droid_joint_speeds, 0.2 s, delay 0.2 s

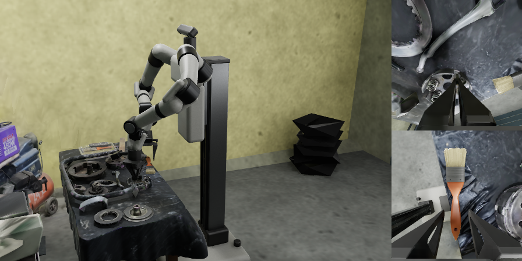R joints -23 37 -77 -128 21 64 0, 268 56 21, 7 41 -91, 98 -18 0, 50. L joints -48 59 -75 -105 64 58 5, 370 236 25, 1 -1 -100, -65 -76 0, 4. Torso joints 615. Base. Camera 682 1803 816, -33 -88 -34, -94 35 0

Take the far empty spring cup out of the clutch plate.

[0.00, 0.00, 0.00, 0.00, 0.00, 0.00, 0.00, 0.44, -0.09, 0.07, 0.00, -0.11, 0.07, 0.06, 0.00, 1.00, 0.000, 0.000, 0.000, 0.00]
